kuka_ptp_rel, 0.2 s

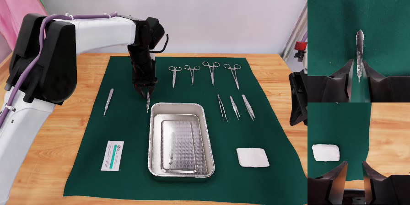R joints -11 75 55 -49 -5 -11, 254 -349 119, 36 1 -93, 2 -100 -1, 28. L joints -31 144 126 -56 -4 -30, 445 30 23, 26 -9 -96, -2 -100 9, 18. Camera -69 -10 494, 71 2 -70, 2 -100 -1

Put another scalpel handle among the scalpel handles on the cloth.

R: GRIP(28.3)
L: PTP_REL {A1 -3.85, A2 -4.63, A3 -1.33, A4 -4.76, A5 -3.05, A6 -2.55}
L: GRIP(17.3)
